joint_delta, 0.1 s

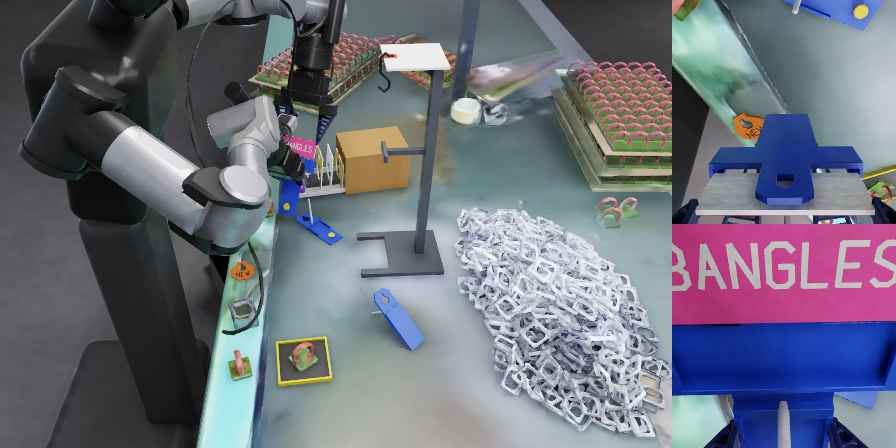R joints -67 -37 68 -123 -45 67 -55, 299 94 180, 25 56 -79, 91 -41 0, 44. L joints -64 69 -45 -104 106 87 -26, 324 149 261, -16 -32 -94, 91 -41 -1, 83. Camera 384 -1032 962, 1 78 -63, 100 -2 -1

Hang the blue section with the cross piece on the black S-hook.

R500500500500500500500488 L504496496497494494497489
